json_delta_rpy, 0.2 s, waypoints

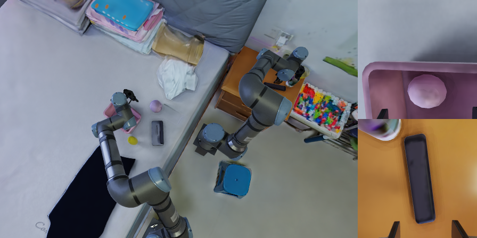R -209 -906 104, 0 0 -100, -16 99 0, 58. L 586 -221 110, 26 -4 -97, -95 17 -26, 87. Camera 46 -6 1445, 13 -24 -96, -88 -48 0

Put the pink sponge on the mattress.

{"right": {"position": {"x": -0.1, "y": -0.1, "z": -0.3}, "rotation": {"roll": 0.0, "pitch": 0.2, "yaw": -0.4}}, "left": {"position": {"x": 0.8, "y": 0.0, "z": -6.9}, "rotation": {"roll": -0.3, "pitch": -0.1, "yaw": -0.2}, "grip": 0.82}}
